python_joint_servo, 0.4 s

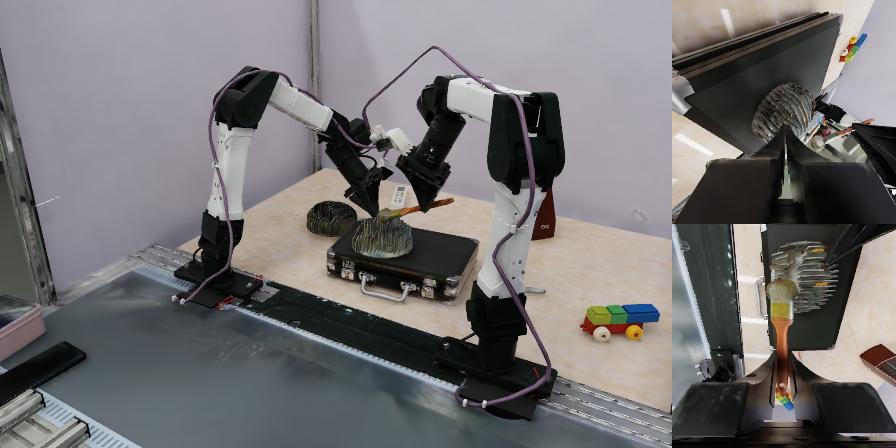R joints 43 86 84 -71 -16 -50, 205 -81 206, 0 42 -91, 100 8 4, 18. L joints -22 103 71 -38 41 -30, 288 61 122, 1 -71 -71, 0 -71 71, 0. Camera -836 -459 670, 79 44 -42, 49 -87 0
right.servo_j([0.756, 1.506, 1.464, -1.239, -0.287, -0.867])
right.gripper.move(0.018)
left.servo_j([-0.386, 1.797, 1.248, -0.665, 0.713, -0.520])
left.gripper.move(0.000)

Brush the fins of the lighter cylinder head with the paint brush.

right.servo_j([0.765, 1.515, 1.472, -1.194, -0.275, -0.846])
right.gripper.move(0.000)
left.servo_j([-0.379, 1.840, 1.239, -0.660, 0.706, -0.494])
